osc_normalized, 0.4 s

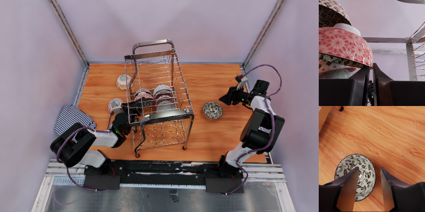R 378 -337 124, 63 62 -46, 55 -78 -29, 35. L 320 113 186, 98 -20 1, 0 6 100, 6. Camera -178 -5 961, 51 3 -86, 3 -100 -2

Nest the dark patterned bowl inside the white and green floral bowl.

[0.000, 0.000, 0.000, 0.000, 0.000, 0.000, 0.17, -0.075, 0.077, 0.068, -0.015, 0.037, -0.021, 1.00]
